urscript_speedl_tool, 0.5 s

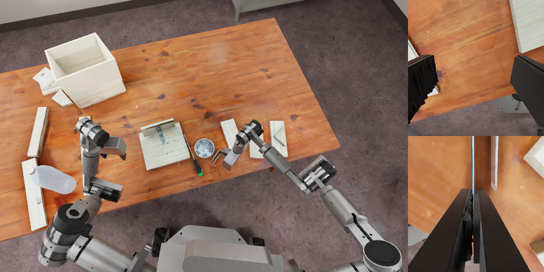R 150 1153 346, -1 100 0, 60 1 80, 1. L -366 1015 329, 0 100 -1, 100 0 -9, 72. Camera 1172, 1 92 38, 100 -1 0

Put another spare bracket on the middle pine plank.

speedl(in_tool([-0.020, 0.070, -0.084, 0.01, -0.03, -0.58]), a=5) # right
rq_move(255) # right
speedl(in_tool([0.000, 0.000, 0.000, 0.00, 0.00, 0.00]), a=5) # left
rq_move(1) # left
